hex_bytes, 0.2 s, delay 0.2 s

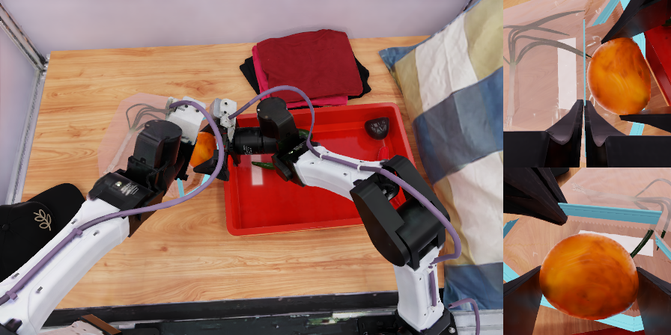R -110 749 371, -98 17 6, 6 4 100, 84. L -149 704 349, 12 60 79, 93 21 -30, 1. Camera 866, 0 92 40, 100 0 0

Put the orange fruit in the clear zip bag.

80D8038098038087F883B804806802800800800FFF
